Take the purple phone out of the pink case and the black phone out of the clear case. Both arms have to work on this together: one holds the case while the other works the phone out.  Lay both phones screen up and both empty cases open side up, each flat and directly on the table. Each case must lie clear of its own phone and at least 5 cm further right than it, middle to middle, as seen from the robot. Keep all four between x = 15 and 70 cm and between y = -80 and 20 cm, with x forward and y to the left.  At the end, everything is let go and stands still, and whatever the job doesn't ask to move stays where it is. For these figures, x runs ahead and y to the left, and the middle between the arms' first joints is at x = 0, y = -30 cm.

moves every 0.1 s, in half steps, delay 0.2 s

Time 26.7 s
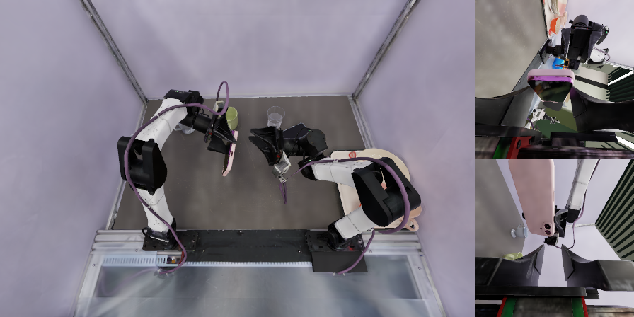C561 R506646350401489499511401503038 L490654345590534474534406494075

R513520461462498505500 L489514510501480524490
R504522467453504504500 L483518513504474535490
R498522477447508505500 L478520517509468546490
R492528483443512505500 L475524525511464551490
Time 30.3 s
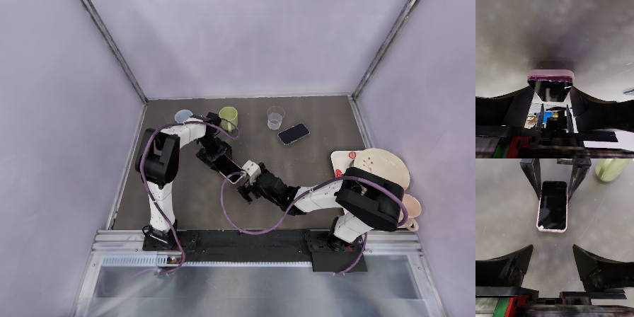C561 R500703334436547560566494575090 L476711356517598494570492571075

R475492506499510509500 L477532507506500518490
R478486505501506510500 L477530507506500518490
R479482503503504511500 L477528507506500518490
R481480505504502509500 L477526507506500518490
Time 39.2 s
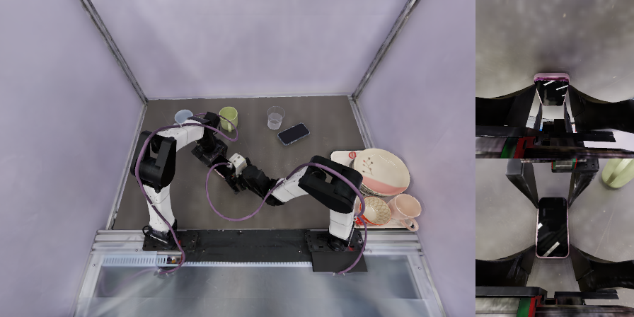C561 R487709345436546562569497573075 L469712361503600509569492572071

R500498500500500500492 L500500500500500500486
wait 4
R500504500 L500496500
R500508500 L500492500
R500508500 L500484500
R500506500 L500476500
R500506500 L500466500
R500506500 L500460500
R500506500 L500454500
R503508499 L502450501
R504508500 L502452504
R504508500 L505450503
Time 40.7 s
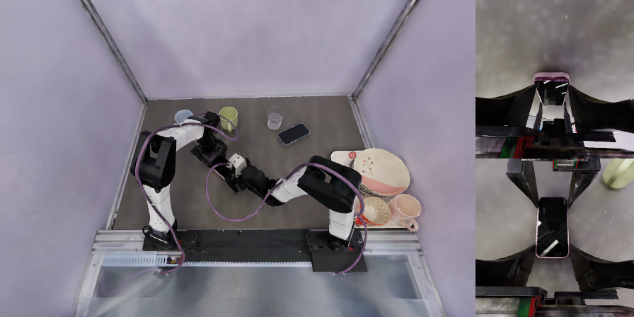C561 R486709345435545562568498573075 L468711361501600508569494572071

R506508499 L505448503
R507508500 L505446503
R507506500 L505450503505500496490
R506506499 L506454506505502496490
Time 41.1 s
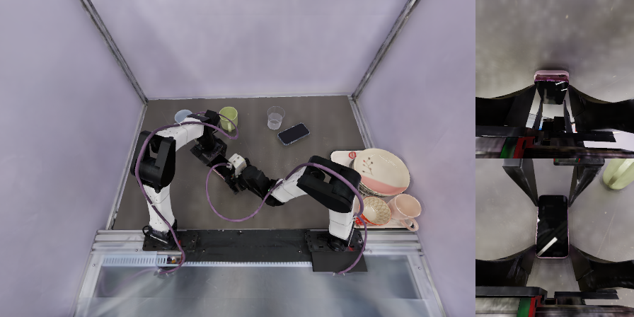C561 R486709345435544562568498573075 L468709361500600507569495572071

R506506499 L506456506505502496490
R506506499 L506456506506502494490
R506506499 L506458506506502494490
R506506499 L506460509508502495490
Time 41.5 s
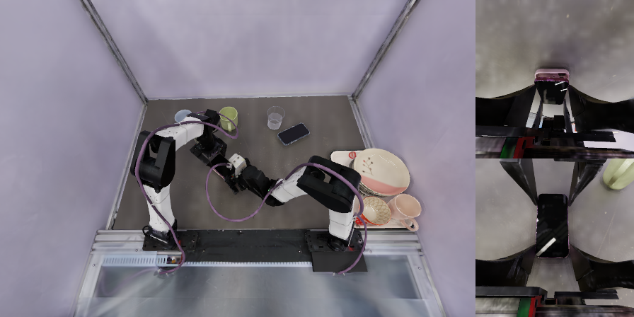C561 R486709345435544562568498573075 L468709361500600506569496573071

R506506499 L506460509508502495490
R506506499 L506464509508502495490
R506506499 L505474508508500495490
R506506499 L504490505
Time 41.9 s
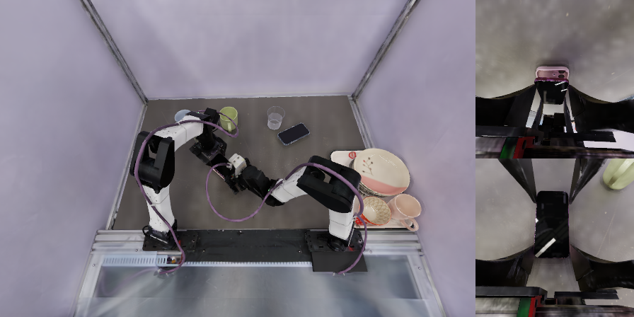C561 R486709345435544562568498573075 L468706361500600506569495572071

R506506499 L502502504
R506506499 L502506504
R506506499 L502508504
R506506499 L502508501
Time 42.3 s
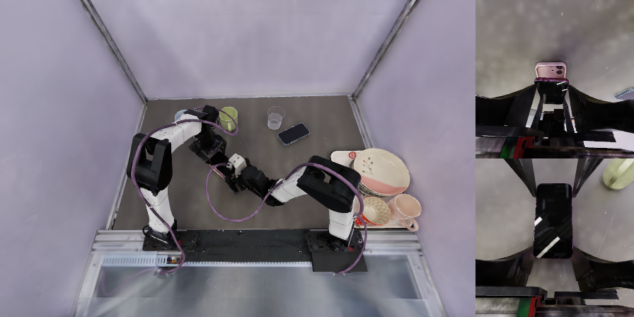C561 R486709345435544562568498573075 L468703361502600509569493572071

R504506500 L502508501
R504506500 L502508501
R504506500 L502508501
R504506500 L502506501
R504506500 L502508501
R504506498 L500506500
R504506498 L502506501
R504506498 L502506501
R504506500 L500506500
R504504498 L500506500
R502504497 L500506500
R502504497 L500504500
R503504499 L500504500
R503504499
R502500497 L495504504
R502496497 L490504508
R502496497501498498517 L481504519
R503494499501498498517 L472502527
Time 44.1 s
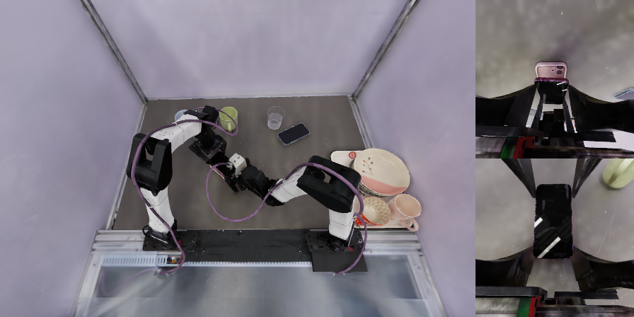C561 R486709345435544562569499573075 L468703361502600509569492572071

R509490494501498498514 L457500528
R506476487 L451494519
R516466474 L439490495496508502490
R524454465 L427490474493510503490
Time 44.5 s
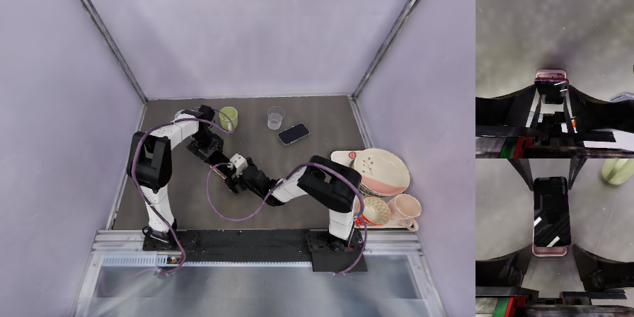C561 R488711345437546562569497572090 L465705364503600509566492575071

R514452469503496507500 L438490464493512503490
R508426472504496509500 L432490446492512505490
R500400474506498513500 L433478442495514504490
R497388479508498517500 L435474446496514502490
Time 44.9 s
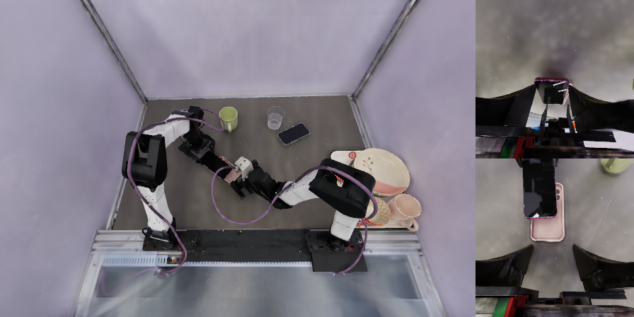C561 R495711340439551561569496572090 L455707364502600506564494576071

R488376485511498521500 L434484450497512501490
R484388492511500523500 L443494455497512501490
R483408494509500520500 L456500457496512502490
R475422499508500521500 L470504465496514502490
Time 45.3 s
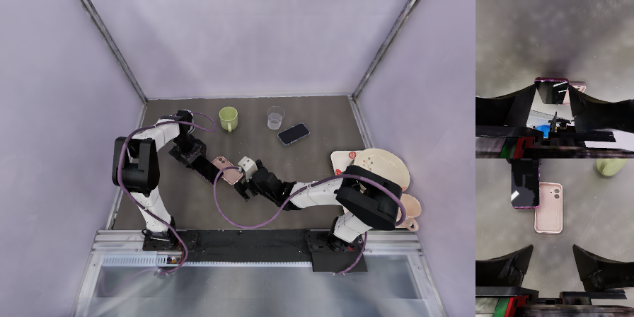C561 R499702336440553560568494573090 L446707358502600505564495576071

R469432504510500522500 L480504476499514502490
R464434508510500525500 L484506481502512501490
R460428511512500526500 L484500483502510501490
R458426511513498529500 L487500483499510502490
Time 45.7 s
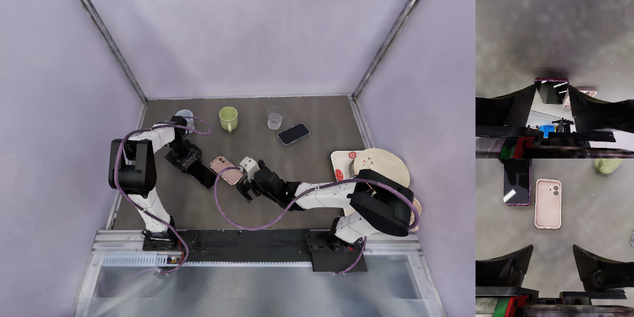C561 R502701334442556559568493573090 L442711354502600503566496575071

R458426511513498529500 L491496488499510502490
R457426513513500529500 L492500486499510502490
R461436514512500526500 L491504485500508504490
R466448514508500521500 L488506485500508504490
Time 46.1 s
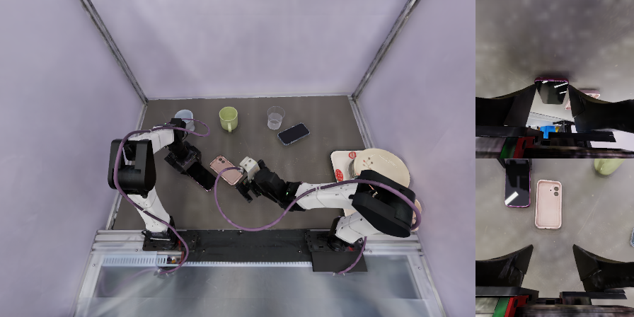C561 R501699334441554560568493573090 L441713354504600504566495575071

R475464513507502516500 L488506488499508506490
R488478509503502511500 L486502492499508506490
R495490504 L486502492499508506490
L486502492499508506490
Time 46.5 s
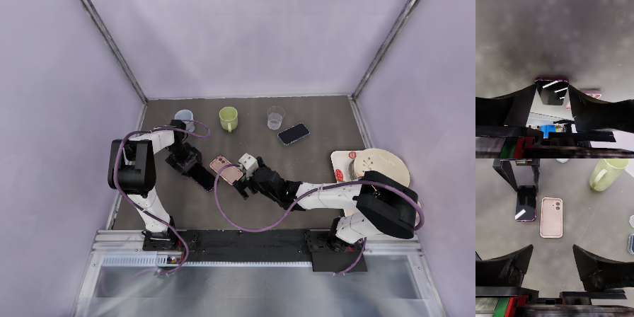C561 R497692335436546561568496573090 L442714353505600504566494575071

R502504501 L486502492499508506490
R504504500 L486502492499508506490
R504504500 L486502492499508506490
R504504500 L486502492497508508490
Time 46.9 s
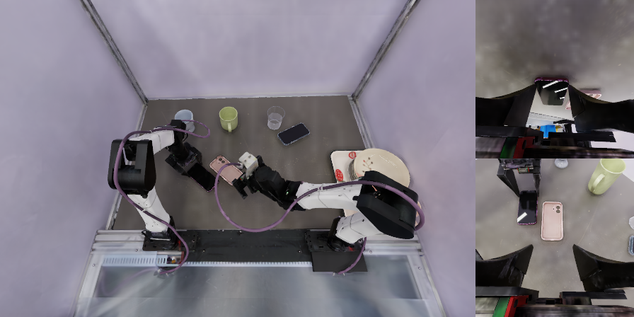C561 R496691336435544562568498573090 L442714353505600504566494575071

R503504499 L486502492497506508490
R503504499 L486502492497506508490
R504504500 L486502492497504508490
R503504499 L486502492497504508490
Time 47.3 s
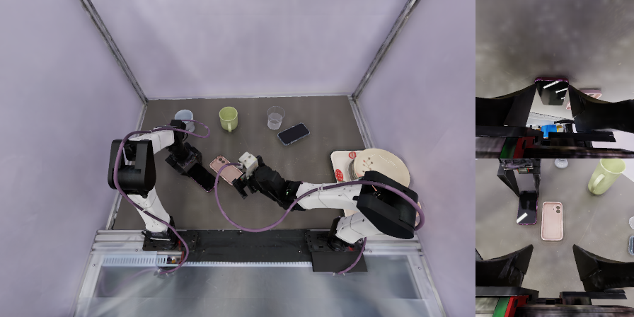C561 R496691336435544562568498573090 L442714353506600504567493574071

R503504499 L486502492497504508490
R503504499 L486502492497504508490
R503504499 L486502492497504508490
R503504499 L486502492497504508490
R501504498 L486502492497504508490
R501504498 L486502492497502508490
L486502492497502508490
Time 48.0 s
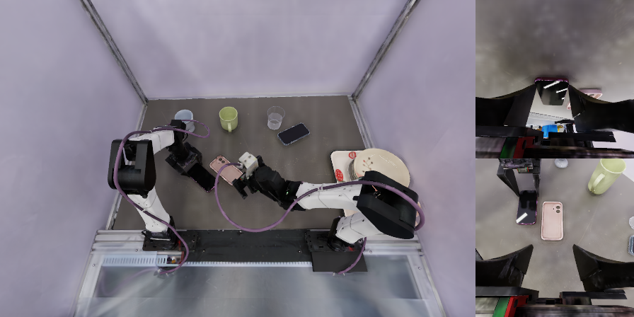C561 R496691336435545562568498573090 L442714353506600504568493573071

L486502492497502508490
R511502509497504498500 L493500496497502508517
R521500520492512497500 L500500500497502508517
R540498539482524498500 L500500500499502506515
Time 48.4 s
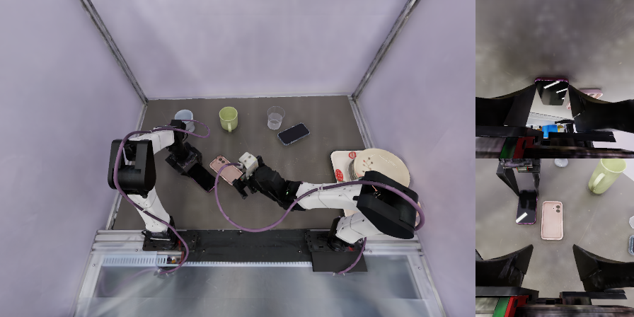C561 R497692335436545562568498573090 L442714353506600504568493573072

R551492555475532499500 L504498498
R556490561469538500500 L504484498
R560496558465540500500 L504468498
R563506551463540498500 L507444497498502499500
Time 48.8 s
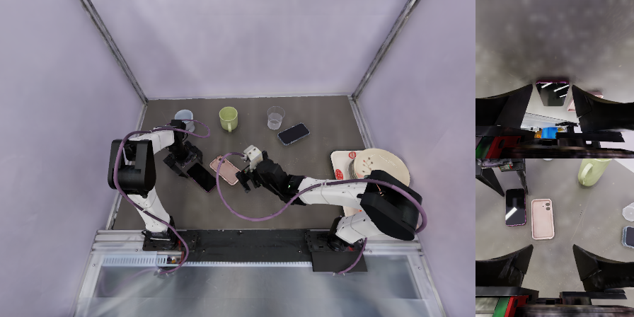C561 R503691343444550566577501564090 L441714353503600505568495573087

R566512545462542497500 L507420500501502498500
R564514544462542497500 L515410502512510491500
R563520543461542499500 L523412498524514484500
R563526543461542499500 L531424491531522477500
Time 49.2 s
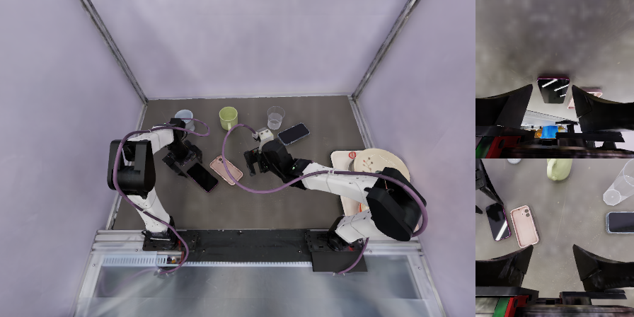C561 R513687354458558570589510545090 L440711353503600504568495573087

R565530540461544499500 L538440484531526472500
R564528542461544499500 L543452484532530471500
R562524541462544500500 L545454492535532470500
R560522540464544501500 L543452499539532470500
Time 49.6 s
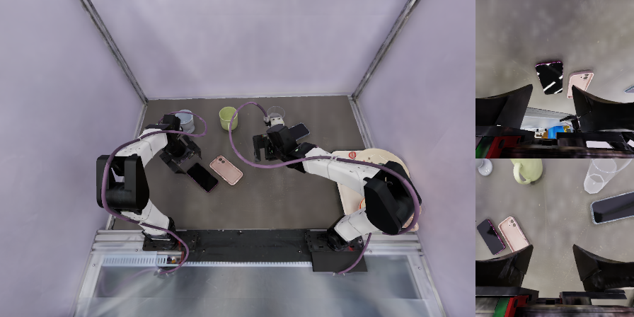C561 R522687363472568568596517522090 L443701352510598518574481565087

R561522538464546501500 L543448503544534471500
R560524537464546501500 L543448503546534472500
R558524539464548501500 L543448503546536475500
R560524537464548501500 L545446504546536475500
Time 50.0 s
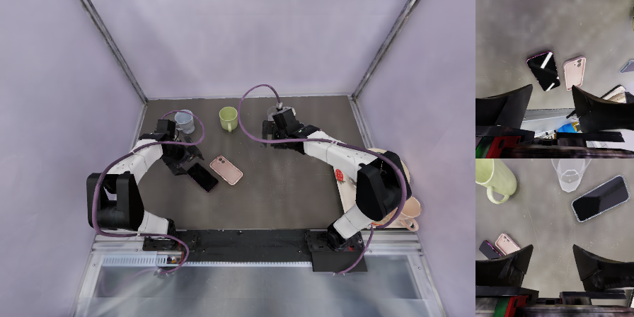C561 R531686373485576564598521497090 L447696350523592532579463549087

R562524533464548501500 L545446504548538476500
R563524532464548501500 L545446504549538478500
R564524530464550501500 L544444501550538479500
R564534530466550502500 L544442501549538481500
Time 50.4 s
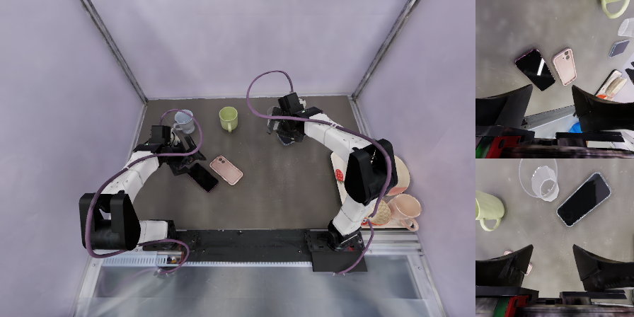C561 R540685383497583556593522472090 L450691349536582545581448529087

R562542529464550501500 L544442501551538482500
R561558526464550501500 L543442503553540483500
R561568526464552501500 L542444500552540485500
R561574523464552501500 L542442500553540486500
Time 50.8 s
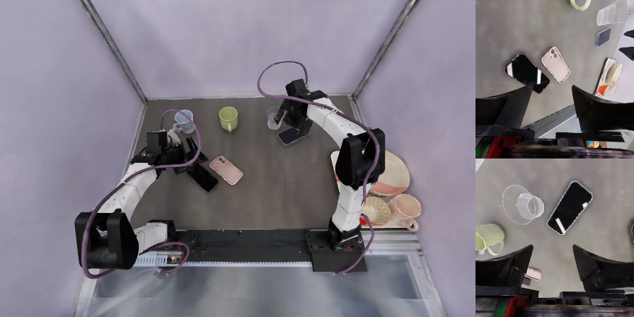C561 R549686392506588546583521448090 L454686348548569554580440506087

R557574519467550501500 L540442499552538488500
R542560507472538499500 L535448500542532489500
R536554499475532499500 L531452500537528490500
R533544497476528497500 L529456499533526492500
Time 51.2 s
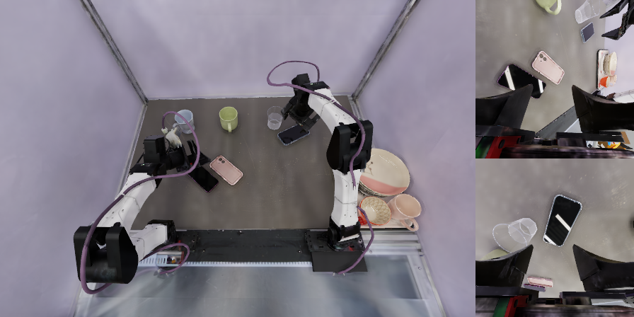C561 R558693400513593534567517427090 L458682348558555560577439482087

R527542502479526496500 L528462496530524493500
R527544498479524496500 L526464495528522494500
R525546487478520494500 L524466496523520493500
R527542484478518494500 L524468496520520494500
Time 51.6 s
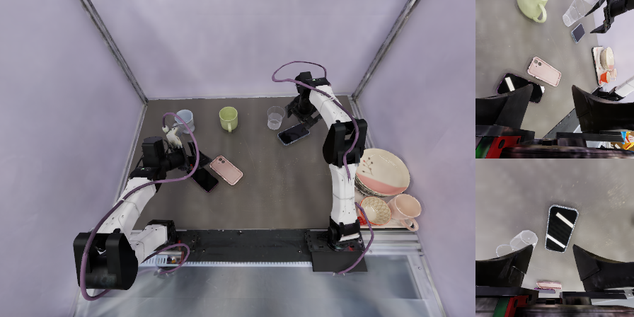C561 R562696404516595528556514419090 L460679348563547562575441468087

R523536486481514493500 L522470495518518494500
R522536488483514494500 L523472493518518494500
R523538486483514494500 L521474492518518494500
R524538484481512493500 L521474492516518493500
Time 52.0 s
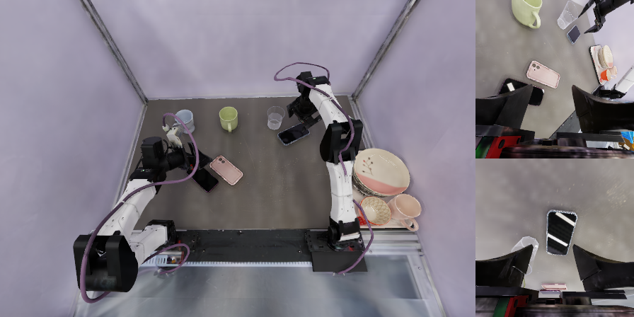C561 R564699406517596523550512414090 L461677349566542562573444461087

R520536482484510492500 L519476493513516494500
R515532479484506492500 L519478493510514495500
R514530473484504492500 L517480492509512494500
R513528475485504493500 L517482492506512494500
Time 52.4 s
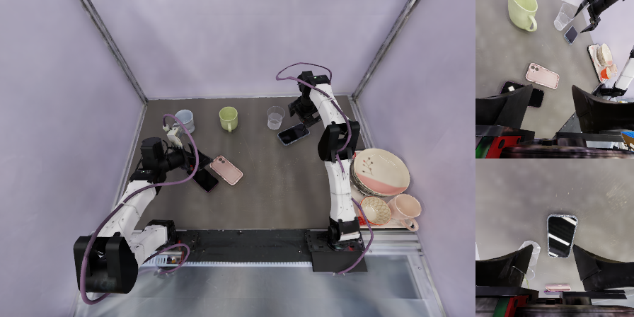C561 R565700408517596521546511412090 L462676349568540562572445457087

R513528480486502492500 L516482493506510494500
R510528480488502493500 L515484495506510494500
R509526482488502493500 L509486496505506496500
R508520486491502495500 L506490499
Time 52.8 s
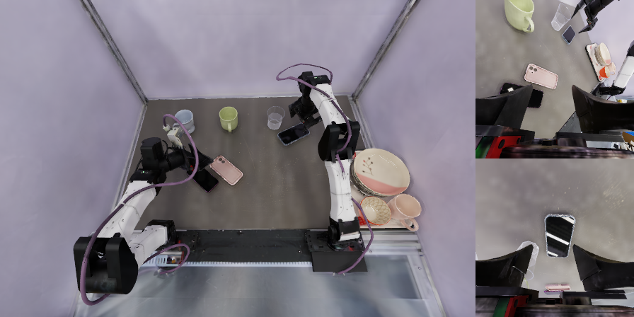C561 R566701407518597519545509411090 L462675348570538561570445454087

R506512490493500496500 L503496499
R502504497
hold
R500494504
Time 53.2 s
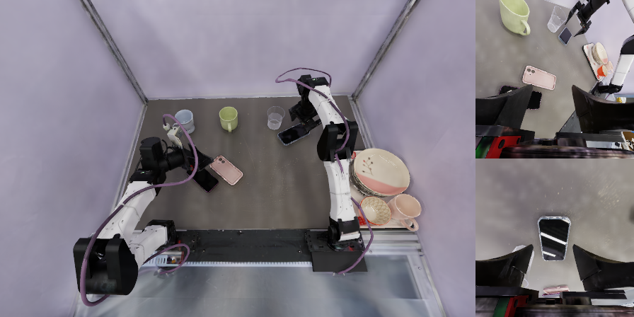C561 R567704405521597514545503411090 L463673348572535560568446451087

R500494504
R500496504
hold
hold
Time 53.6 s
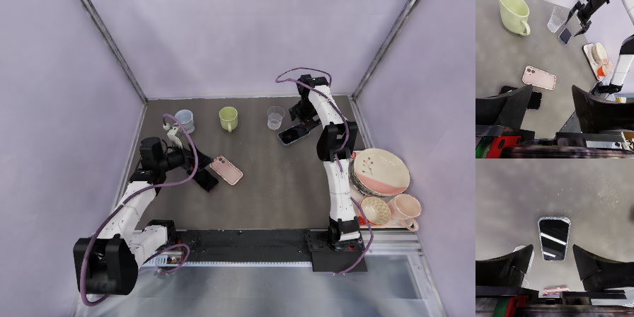C561 R567704405521597514545503411090 L463673348572535560568446451087

R502502501
R505506503
R510512506
R514518508
R515526509
R514528511
R507528511
R500534507
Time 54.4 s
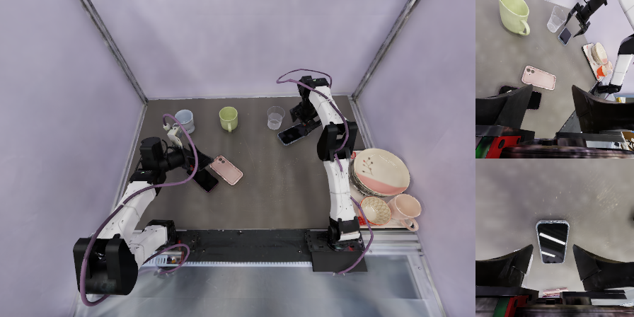C561 R569706405522597513544502410090 L464673348572535560568445451087

R496532502
R498526503
R497518508
R499518506
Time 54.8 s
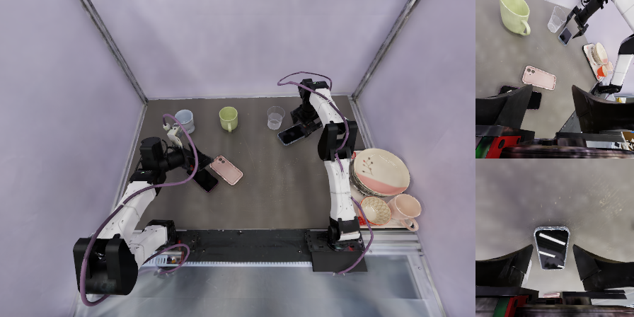C561 R570710405522597512544501410090 L463673348571535561568445451087

R497514505
R498514503
R496514502
R498508503
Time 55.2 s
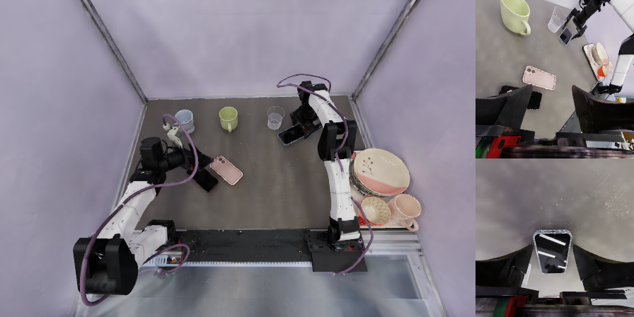C561 R570714406522597512544501410090 L463673348571535561568445451087

R498506503
R498506503
R496506502
R496506502
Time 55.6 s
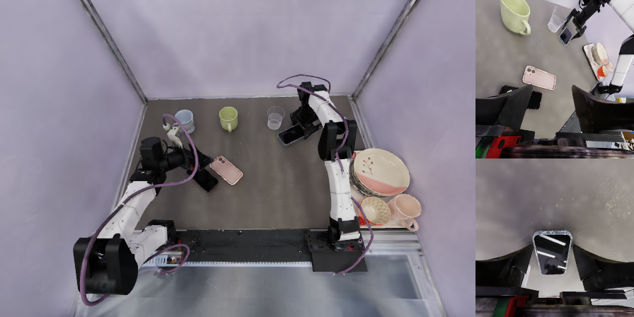C561 R570714406522597513544502410090 L463673348571535561568445452087

R496506502
R498506503
R498506503
R498506503503498502470
R498506503503498502470
R496506502503498502477
R495506504502500504486
R495506504501500503486
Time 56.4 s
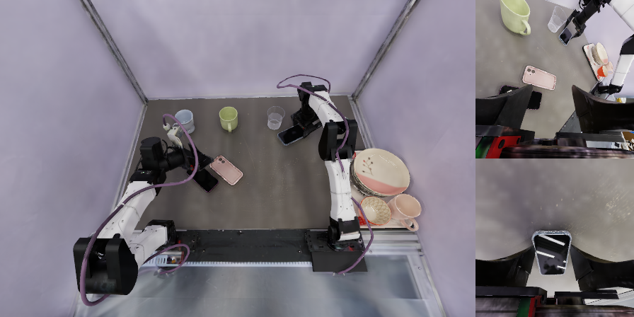C561 R570714406522597513545502411075 L463673348571535561568445452087

R498506503501500503486
R498500499501492503490
R499494494501484503490
R500496488501476503490
R501498484499468502490
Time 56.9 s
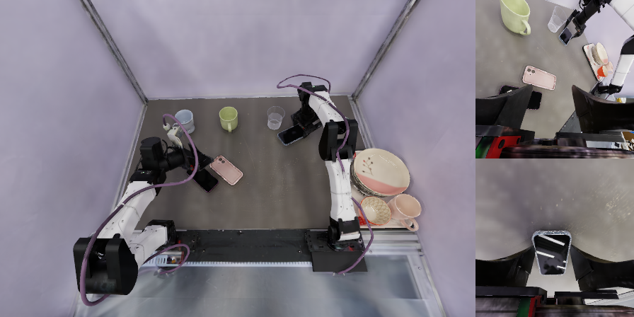C561 R570714406522597514545503411075 L463673348571535561568445452087

R504498482499466502490
R508500479497470501490
R510502476497472498490
R514502473495472497490
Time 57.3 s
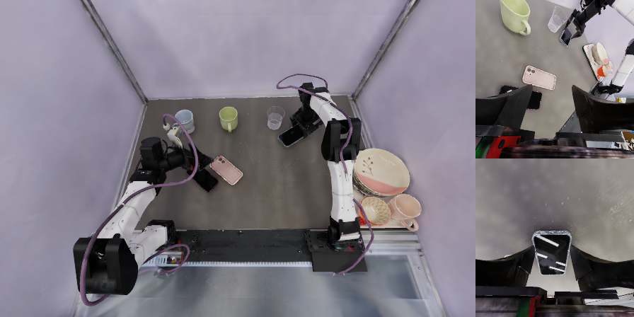C561 R569714405518597519556506417075 L463673348571535561568445452087

R516504474493478496490
R517504476490484496490
R516504477490492496490
R518504478490496496490
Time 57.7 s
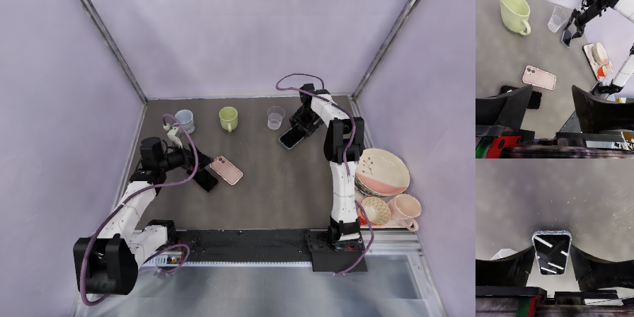C561 R569713404515596523564508424075 L463673348571535561568445452087

R518504478490498496490
R518504478490498496490
R518504478490498496490
R518504478490498496490
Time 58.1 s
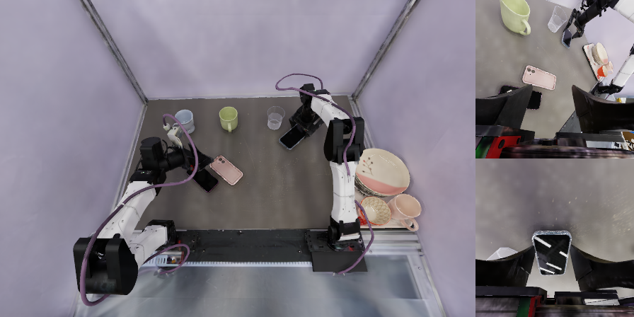C561 R569713404514596523566508425075 L463673348571535561568445452087

R509502489497500498490
R499500502500500500490
R499498502500502500514
R500496500500502500514
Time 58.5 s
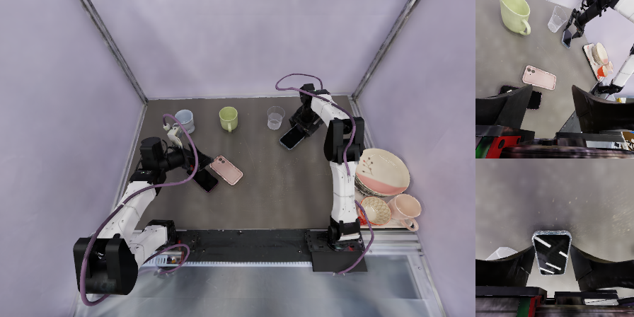C561 R569713404514596523567508426075 L463673348571535561568445452087

R500496500500502500512
R502498497
R502498497
R503498495
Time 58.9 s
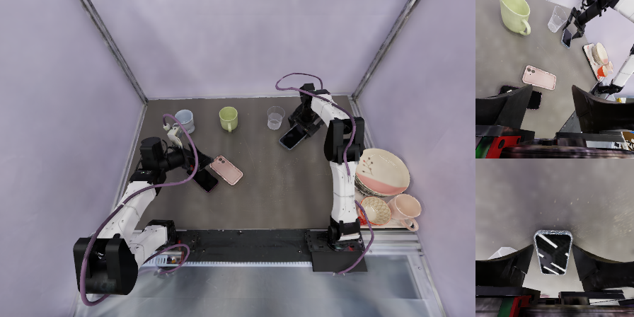C561 R568713405514596524567509426087 L463673348571535561568445452087

R498498492496500500500
R494496487492500502500
R482496480489500503500
R471494475487500506500
R459492475491500506500
R454492472493500507500
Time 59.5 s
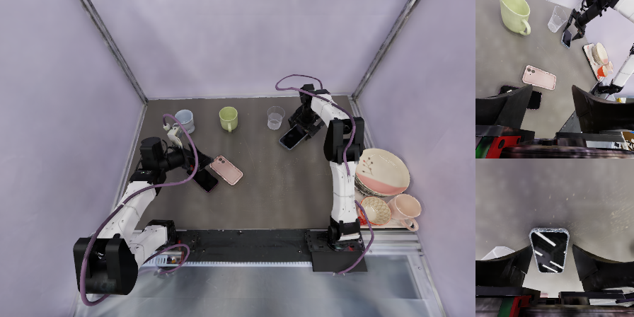C561 R569714403514597521567506426087 L463673348571535561568445452087

R451494470493498507500
R448492466493498507500
R450492467493498507500
R452492468492500509500
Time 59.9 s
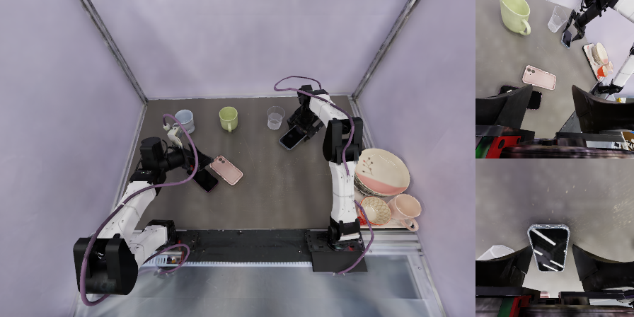C561 R567714401515597518566504425087 L463673348571535561568445452087

R453492469494500510500
R457490471494500510500
R460496473495498509500
R460500478496498510500
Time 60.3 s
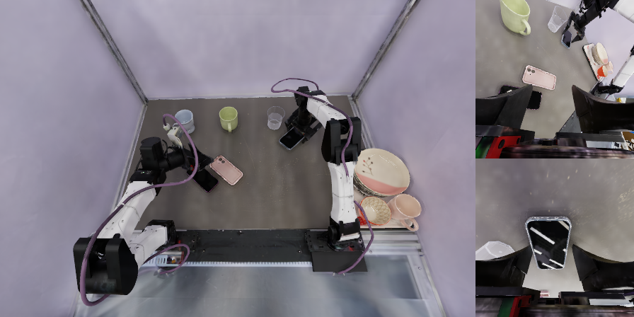C561 R564714398514598516566503425087 L463673348571535561568445452087

R463502480496498510500
R463504480496498510500
R465504481495498509500
R465504481495498509500
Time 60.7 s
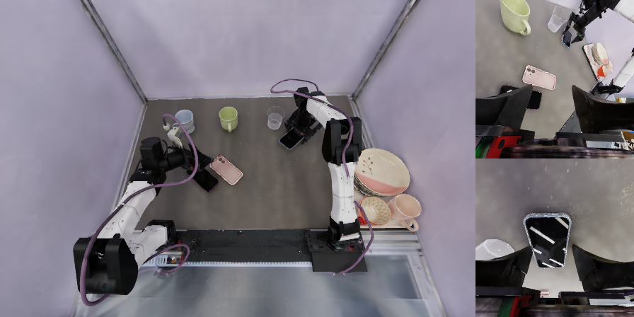C561 R564714397514598516565503424087 L463673348571535561568445452087

R465504481495498509500
R465506481495498509500
R465504481495498509500
R463506480495498509500
R463506480495498509500
R465506481495498509500
R465496485495496509500
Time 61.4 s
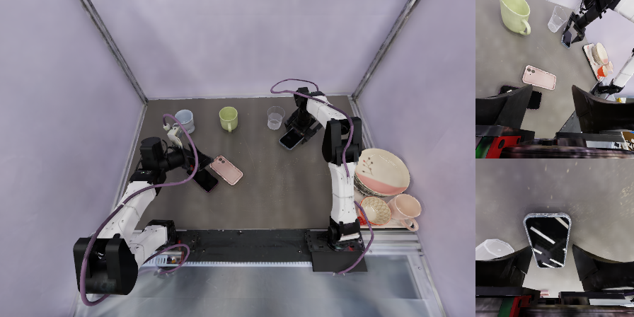C561 R564714397514598517565503424087 L463673348571535561568445452087

R465488488495494509500
R461488483495496509500
R456486480495496509500
R457486483496496507500
R462486486499496506500
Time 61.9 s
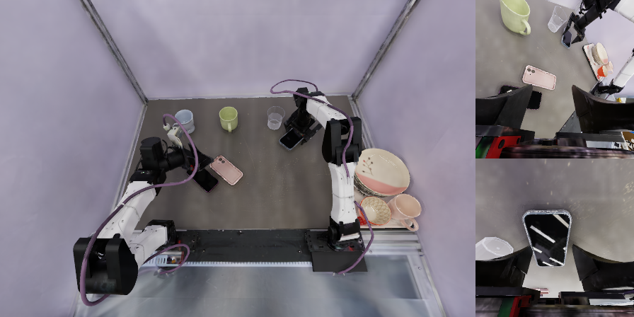C561 R562714396513598515566503425087 L463673348571535561568445452087

R469486493501498506500
R474486496501500506500
R478486498501500506500
R478488498501500506500
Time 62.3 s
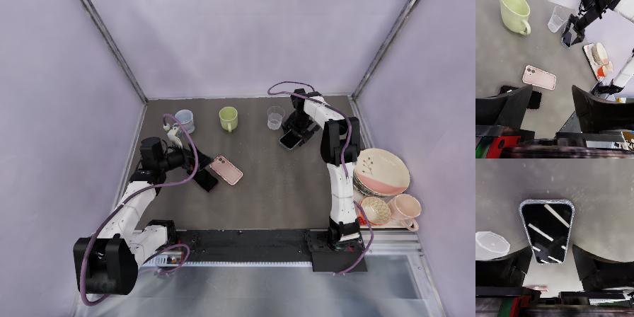C561 R560714394512598513567501426087 L463673348571535561568445452087

R477490500503498507500
R478496501504498505500
R483500501
R490502501
